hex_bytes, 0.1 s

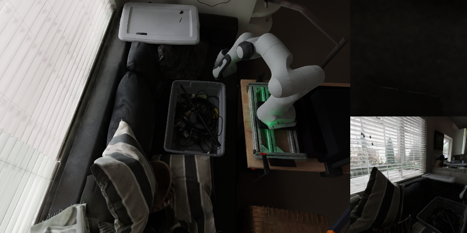R 331 1487 1158, -7 98 18, 18 -16 97, 36. Camera 1547, -1 89 45, 100 1 0

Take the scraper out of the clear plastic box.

8038027F581080B801099
